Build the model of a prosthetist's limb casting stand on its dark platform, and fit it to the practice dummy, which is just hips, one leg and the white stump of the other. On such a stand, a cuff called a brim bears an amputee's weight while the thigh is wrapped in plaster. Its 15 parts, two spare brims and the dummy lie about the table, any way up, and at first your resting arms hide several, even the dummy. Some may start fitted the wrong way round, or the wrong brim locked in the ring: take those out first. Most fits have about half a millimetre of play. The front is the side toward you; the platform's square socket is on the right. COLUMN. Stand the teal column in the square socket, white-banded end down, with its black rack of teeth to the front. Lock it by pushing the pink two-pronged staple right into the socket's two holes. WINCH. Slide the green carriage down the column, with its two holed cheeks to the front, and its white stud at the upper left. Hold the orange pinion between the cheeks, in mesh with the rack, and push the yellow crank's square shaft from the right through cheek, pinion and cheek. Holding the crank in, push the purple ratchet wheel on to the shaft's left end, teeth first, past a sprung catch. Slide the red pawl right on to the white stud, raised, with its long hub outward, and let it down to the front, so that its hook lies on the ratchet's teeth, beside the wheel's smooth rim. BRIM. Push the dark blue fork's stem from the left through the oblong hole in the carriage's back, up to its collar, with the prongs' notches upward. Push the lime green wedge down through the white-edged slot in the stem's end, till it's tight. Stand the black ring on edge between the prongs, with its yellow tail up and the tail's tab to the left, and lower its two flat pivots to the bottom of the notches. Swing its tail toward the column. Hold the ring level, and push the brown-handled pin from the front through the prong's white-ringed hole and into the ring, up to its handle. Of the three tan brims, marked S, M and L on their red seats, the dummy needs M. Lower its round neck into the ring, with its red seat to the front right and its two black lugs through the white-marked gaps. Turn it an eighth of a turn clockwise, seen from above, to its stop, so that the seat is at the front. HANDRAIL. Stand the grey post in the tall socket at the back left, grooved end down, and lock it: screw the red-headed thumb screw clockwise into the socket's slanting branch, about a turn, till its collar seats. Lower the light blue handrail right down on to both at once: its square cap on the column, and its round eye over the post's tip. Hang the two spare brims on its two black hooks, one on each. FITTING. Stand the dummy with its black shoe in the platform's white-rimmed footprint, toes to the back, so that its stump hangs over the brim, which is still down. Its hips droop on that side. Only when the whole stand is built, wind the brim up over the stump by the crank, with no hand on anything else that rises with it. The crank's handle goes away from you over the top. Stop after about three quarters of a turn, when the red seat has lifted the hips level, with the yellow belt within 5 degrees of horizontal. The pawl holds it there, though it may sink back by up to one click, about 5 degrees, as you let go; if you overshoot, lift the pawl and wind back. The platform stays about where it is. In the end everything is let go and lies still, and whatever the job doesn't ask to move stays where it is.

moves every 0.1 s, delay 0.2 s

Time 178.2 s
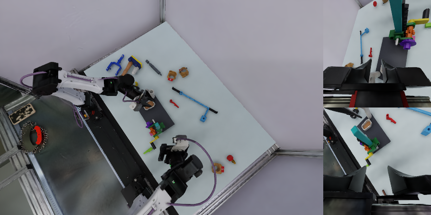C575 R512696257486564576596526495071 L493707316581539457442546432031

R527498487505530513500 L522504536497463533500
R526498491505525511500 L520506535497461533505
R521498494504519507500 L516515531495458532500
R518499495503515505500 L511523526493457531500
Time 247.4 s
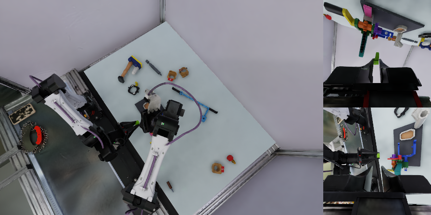C575 R481679284438569536578550539029 L472698285573558537440527575017

L504484498499498491490
L502490500500499495490
L501494501500499497490
L500497501
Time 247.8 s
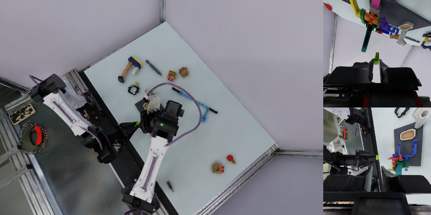C575 R480679284438569536578550539029 L473693283577553537441534573017

hold
hold
hold
hold
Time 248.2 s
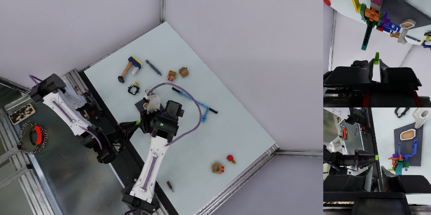C575 R480679284438569536578550539029 L474692284578551538441536573017

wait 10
R499502506500501498500
R497504512501501496500
R494508515502501496500
R492512517503501497500
R493515516503502498500
R493517513
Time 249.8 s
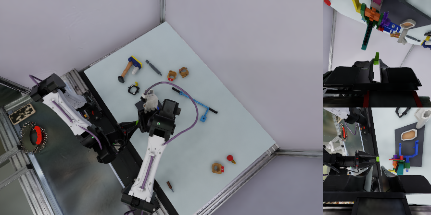C575 R478680285439571535578549539029 L474692284578551538441536573017

R494513510503501498500
R495508509503501498500
R497503505504500498500
R497502502503500499500
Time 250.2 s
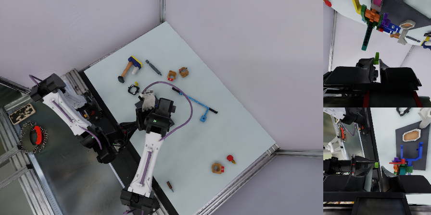C575 R475686287438571534578550537029 L473692283577551537442536573017

R500500501503500499500
R500497500503500499500
R500496500504500498500
R501496501504500498500
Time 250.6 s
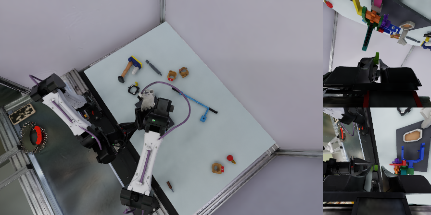C575 R474687287438571533578550537029 L473692283577552536442536573017

R501496501504500498500
R501495500503500499500
R501495500503500499500
R501496500503500499500
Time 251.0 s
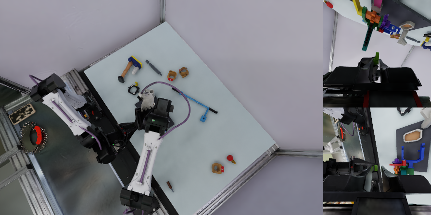C575 R474688287438571533578550537029 L473692283577552536442536573017

R501497501
hold
hold
hold
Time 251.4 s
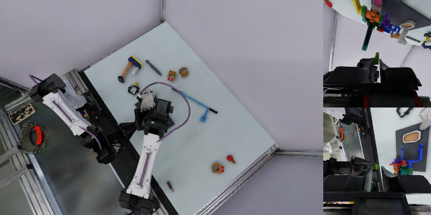C575 R474686287439571535579548538029 L473692283578551537442536573017

hold
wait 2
R500501501500500500471
R501501501500500500471
R500501501500500500482
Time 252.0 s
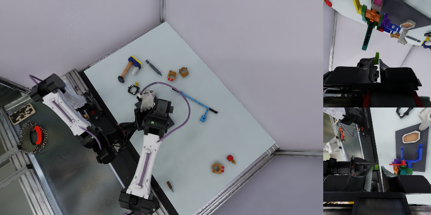C575 R474686287439571536579548538024 L473692283578551537442536573017

R501501501500500500491
R500501501500500500491
R501501501500500500491
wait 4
L500501500500500500520
L500501500500500500520
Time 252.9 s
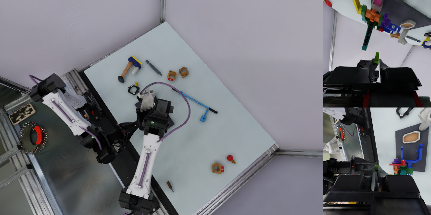C575 R474686287439571536579548538010 L473692283578551537442536573017

L500501500500500500517
hold
hold
hold
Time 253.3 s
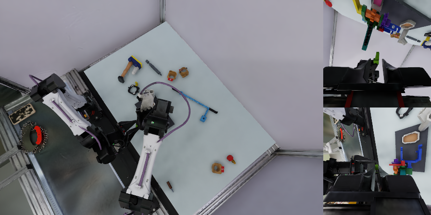C575 R474686288439571536579548539010 L473692283578551537442536573036

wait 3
R505489497505492497491 L494498500501499501500
R511479495510484494491 L488496500
R524462494517480490491 L484493499
R535450491521480488491 L482489497501498501500
R551448486524488487491 L481484494499497500500
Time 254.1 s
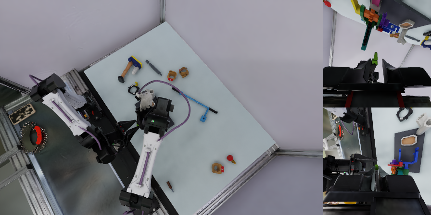C575 R475683289439571535577542548010 L472692283577551538441534573036

R560450482526494487491 L479482492497497499500
R564473477524504490491 L481487471489501498500
R565486476524511493491 L485493452482504498500
R549506482524511497491 L513506449475500498500
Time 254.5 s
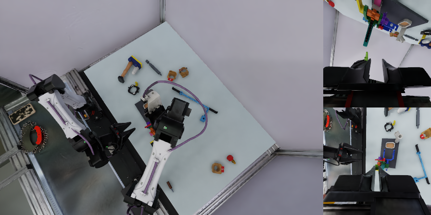C575 R493670288447570548577516561010 L467688279578552536442537573036

R536519495526509498491 L539522454471495500500
R519534507524503499491 L553533478474489501500
R511541513522500499491 L556533496476487499500
R503540514520498499491 L543525506480488497500
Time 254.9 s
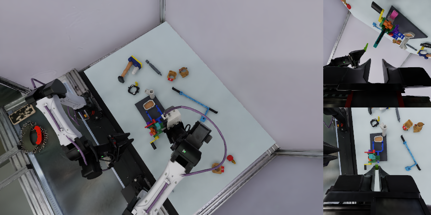C575 R509677279457564564586506551009 L469687267580554525444553564036

R498537513518497499491 L533517508482490496500
R494529511515497499491 L521516508486492497500
R492523511512498500491 L514519509490493499500
R490515509509498501491 L508520506494496501500
